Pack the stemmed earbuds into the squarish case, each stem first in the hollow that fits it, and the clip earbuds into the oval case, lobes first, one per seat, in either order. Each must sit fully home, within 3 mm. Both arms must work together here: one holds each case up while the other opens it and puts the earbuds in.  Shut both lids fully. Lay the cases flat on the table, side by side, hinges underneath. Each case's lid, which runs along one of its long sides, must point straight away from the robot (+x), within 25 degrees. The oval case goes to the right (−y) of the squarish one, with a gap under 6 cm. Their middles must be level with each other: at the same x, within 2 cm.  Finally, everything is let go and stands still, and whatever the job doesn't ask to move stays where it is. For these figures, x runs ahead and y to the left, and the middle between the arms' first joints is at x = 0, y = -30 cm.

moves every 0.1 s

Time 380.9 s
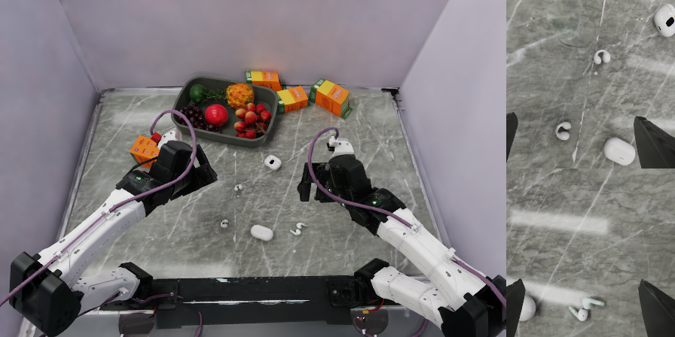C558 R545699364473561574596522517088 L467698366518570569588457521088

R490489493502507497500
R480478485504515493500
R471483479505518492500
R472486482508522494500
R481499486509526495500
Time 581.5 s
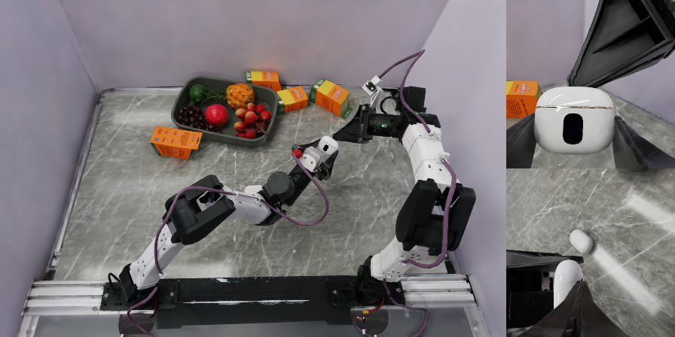C558 R559681394417537542556563555000 L555686387561463570575499434054

R504474502
R504486501 L499497500
R503495500498500502500 L499495500
R502497500 L499495500
R502495500 L499495500
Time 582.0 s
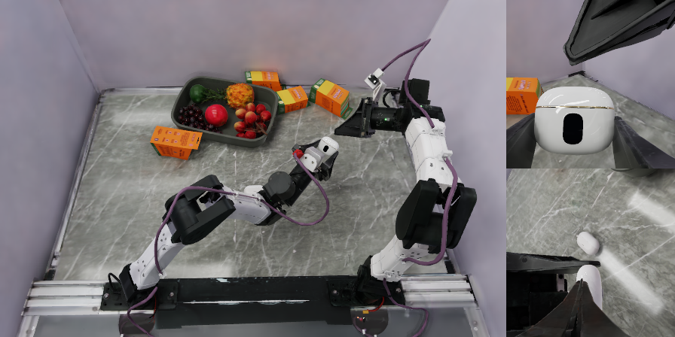C558 R559677395417537541555564554000 L555686387562464570575499434054

R502495501 L499496500
R502495501 L499496499
R502495501 L499496499
R502496501 L499496499
R501496501 L499497500
L499498500
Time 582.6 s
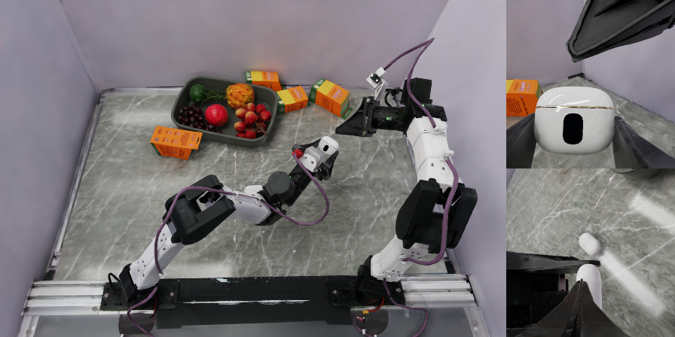C558 R559676395416536541554564554000 L555686387561463570575499434054

hold
hold
hold
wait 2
R507494500
R515487501
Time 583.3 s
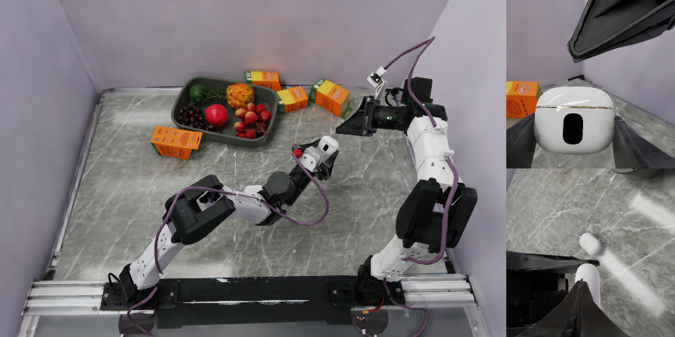C558 R560675395416536541554564554000 L555685387561463570575498434054

R514488501 L493502501
R509493498 L486504502499499501490
R500501494 L473512503494495503490
R497503494 L462519504489491505490
R497502497 L459514506488490504490
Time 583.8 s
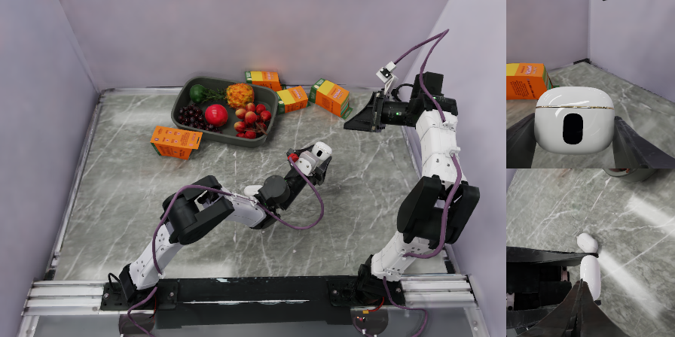C558 R564672396417536543555564554000 L550692386561470573577499436054

R498501498 L455507508487487502490
R498501498 L453509508486487502490
R498501498 L450520507484486504490
R498501499 L448527506483486506490
R498501499 L448530505484486506490
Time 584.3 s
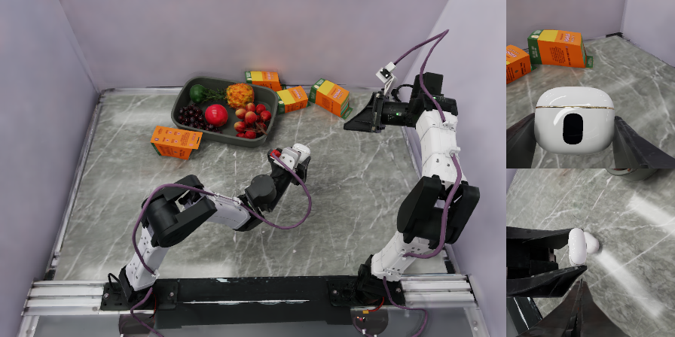C558 R564672395417536542555564554000 L535696388552482584584495447054

R498501499 L448531503484486506490
L458524502487488504490
L458525501487488504490
L456525500487488504490
L450530498486487505490
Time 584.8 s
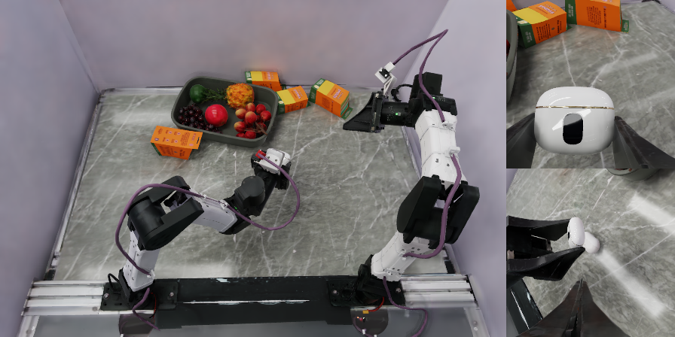C558 R563672395416536542555564554000 L522704388543497590590493457054

L457525499488489504490
L457525498488488504490
L456527496487488504490
L450532493486487505490
L456527494488488505490
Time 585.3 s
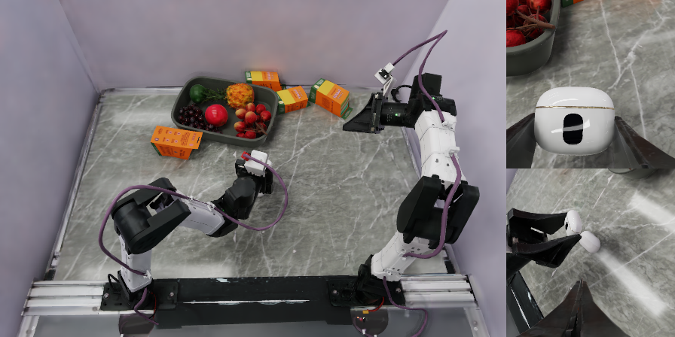C558 R563673395416536541554564554000 L509712387533510594595493468054

L456528493487487505490
L455530491486487506490
L450534489485485507490
L446537487483483508490
L446537486482482508490
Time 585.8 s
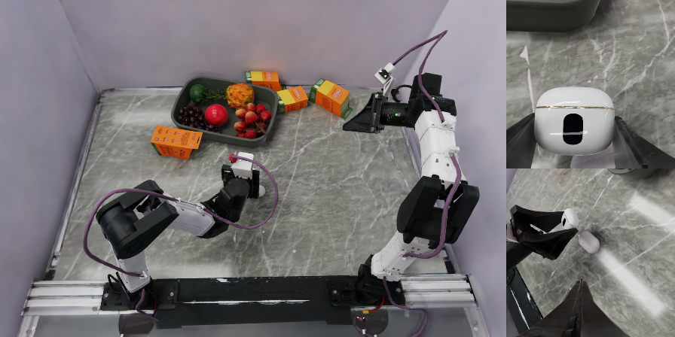C558 R563673395416536542554564554000 L497720384520525595598494480054

L452534485483484508490
L455532484483483509490
L458531484484484509490
L461528485485484509490
L467521489488486508490
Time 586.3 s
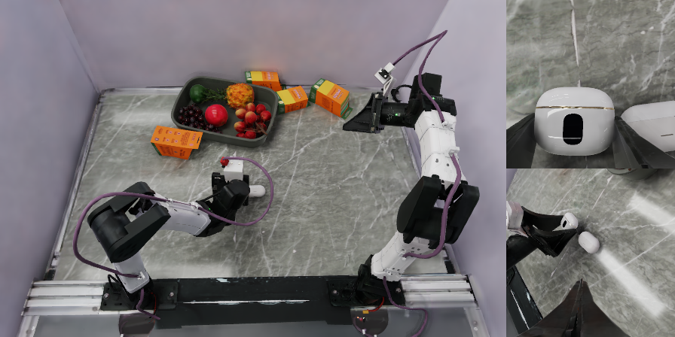C558 R563673395416536542554564554000 L487730380506544590600500494054

L473514493493488505490
L479509496497491503490
L481508497499492503490
L481510497499493503490
L481510497499493504490
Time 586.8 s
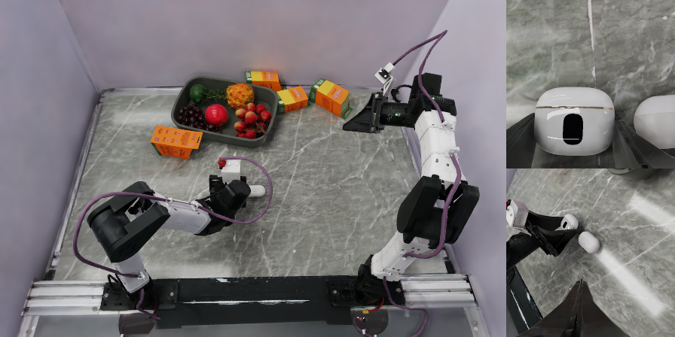C558 R563673395416536542554564554000 L485732379502547588600500498054

L481513497499494504490
L481516496499494504490
L482516496499494504490
L481515496499494504490
L482512496499494504490
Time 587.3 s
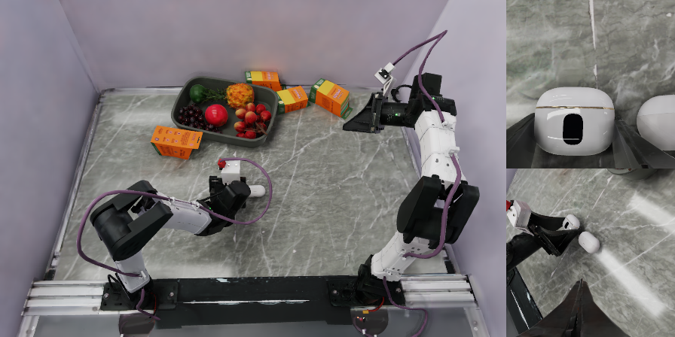C558 R563673395416536542554564554000 L485734379502547588600500498054

L482510496499494504490
L482511496499494504490
L482511496499494505490
L483510496499495504490
L487507497499496503490
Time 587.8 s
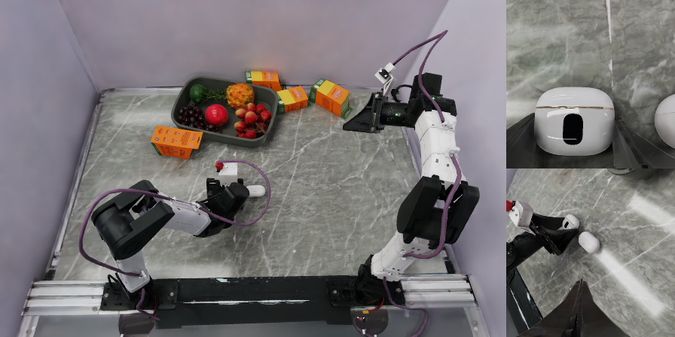C558 R563672395416536542554564554000 L481736378497548588600502502054

L493503498
L497502499
L498501498
L499501498
L500501498
L500501498
L500501499
L500501499
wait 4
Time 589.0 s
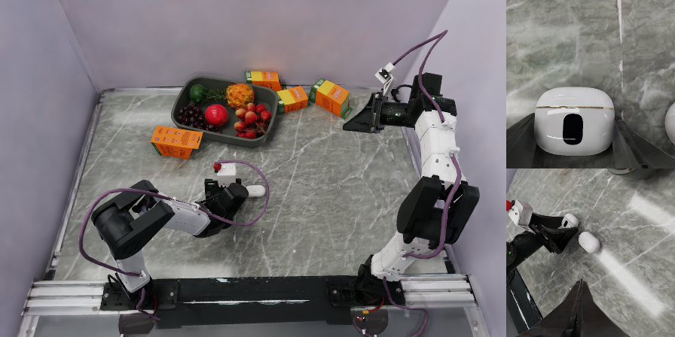C558 R563672395416536542554564554000 L480736378495547588600502504054

L500501499499501501519
L500501499499501501519
L500501499499501501518
L502502499
L503502499
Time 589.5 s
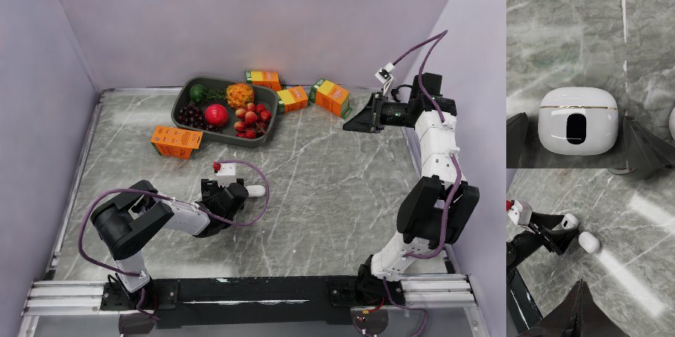C558 R563672395416536542554564554000 L480736378494547588600503505072

L502502499
L502502499
L502501499
L502501500
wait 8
L500490489
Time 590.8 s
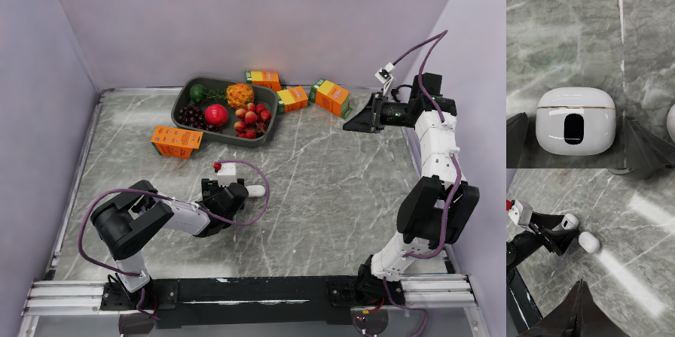C558 R563672395416536542554564554000 L480736378495548588600503504072

L501479479
L500466470
L500454466503498499500
L499447476505495497500
L495445487506493497500
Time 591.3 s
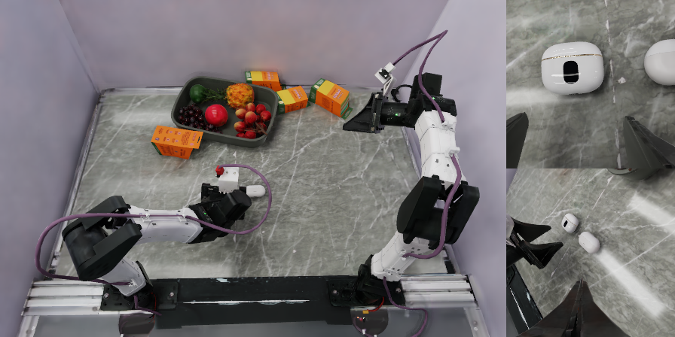C558 R563672395416536542554564554000 L482727366500553585600506496072

L495457499507491497500
L495470504507491497500
L495481505508492497500
L497483506508493496500
L500481508509493495500
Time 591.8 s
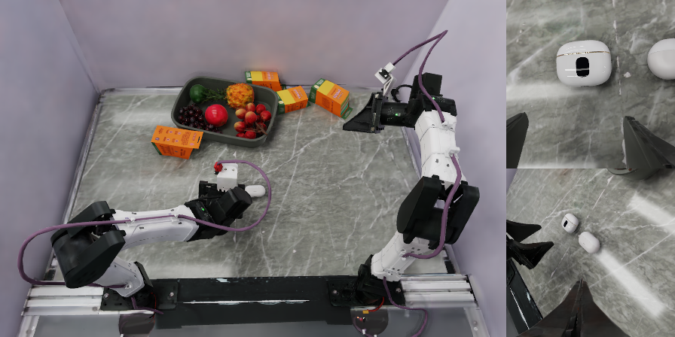C558 R563672395416536542554564554000 L480722365497555583600509497072

L501480508510493494500
L502481508510493494500
L502482508509494495500
L502485507507496495500
L502489506504497497500
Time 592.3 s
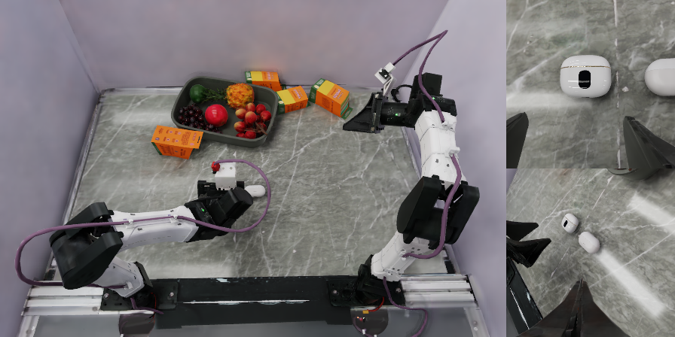C558 R563672395416536542554564554000 L480718366495549587600505503072

L501494503502499498500
L501499502
L500503500
L499504499
L498504499
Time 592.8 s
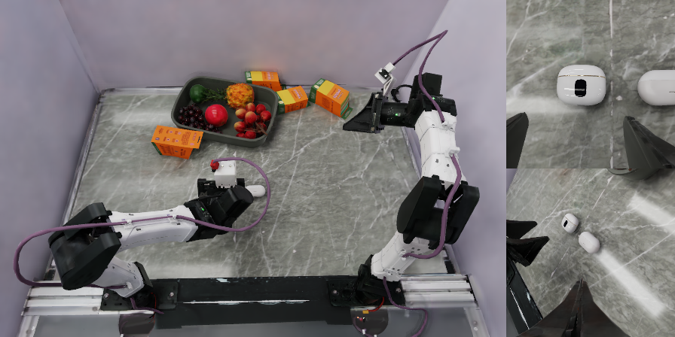C558 R563672395416536542554564554000 L481717367495547588600502505072

L498504499
L498504499
L499504498
L499504498
L499504498
L499504499
L499504498
L499504498
L499504498
L499503499
L498503499
L498503499
L498503499
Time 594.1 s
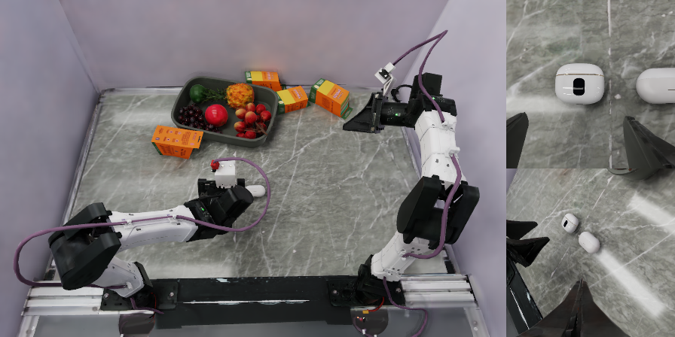C558 R563672395416536542554564554000 L481717367496547588600502504072

L498503499
L498502499
L499502499
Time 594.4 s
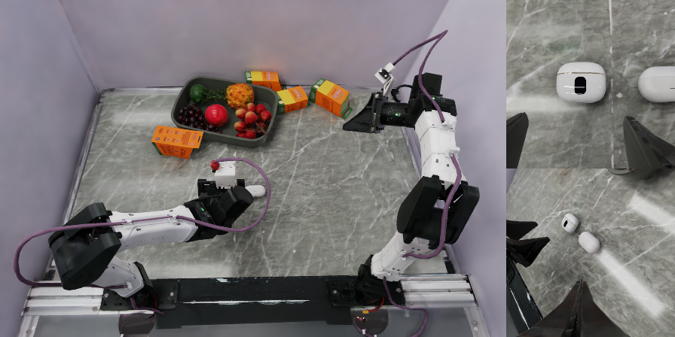C558 R563672395416536542554564554000 L481717367496548588600503504072

done
